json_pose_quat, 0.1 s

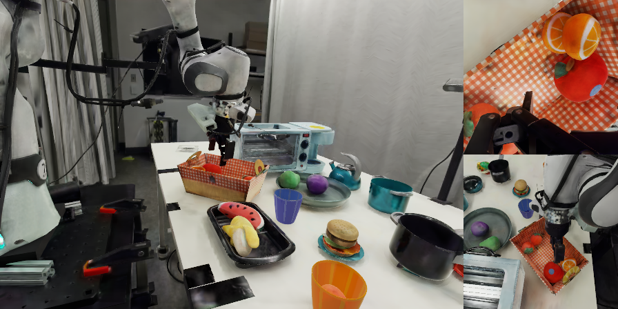R 457 241 122, -3 33 -94, -15 93 33, 88. Camera 216 -486 349, 36 89 -27, 93 -36 5
{"arm": {"position": [0.457, 0.241, 0.122], "rotation": [0.003, 0.075, -0.983, -0.170], "gripper": 0.088}}

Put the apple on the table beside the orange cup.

{"arm": {"position": [0.460, 0.253, 0.117], "rotation": [0.010, 0.052, -0.985, -0.167]}}
